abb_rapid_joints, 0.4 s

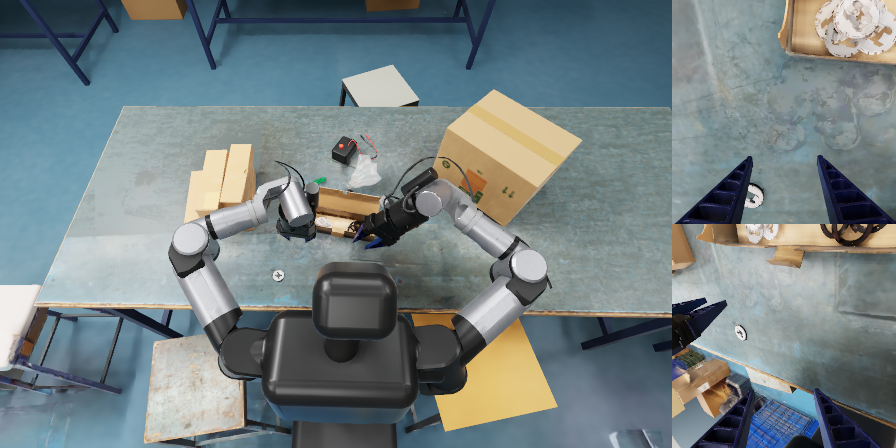R joints -84 -73 55 -102 -128 70 -35, 347 -58 154, -3 64 -77, -15 -76 -63, 47. L joints -100 61 -73 -101 95 91 29, 395 146 84, 15 7 -99, -10 -99 -8, 53. Camera -123 -6 1112, 49 2 -87, 2 -100 -2
T_ROB_R: MoveAbsJ [-83.6,-73.0,54.9,-102.1,-127.7,70.2,-35.2], vmax, fine, tool0;
T_ROB_R: g_MoveTo 47.5;
T_ROB_L: MoveAbsJ [-100.4,60.6,-72.9,-101.4,95.2,91.0,29.3], vmax, fine, tool0;
T_ROB_L: g_MoveTo 53.5;

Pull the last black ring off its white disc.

T_ROB_R: g_MoveTo 47.9;
T_ROB_L: MoveAbsJ [-96.6,72.1,-71.4,-114.2,99.9,89.2,24.4], vmax, fine, tool0;
T_ROB_L: g_MoveTo 54.2;
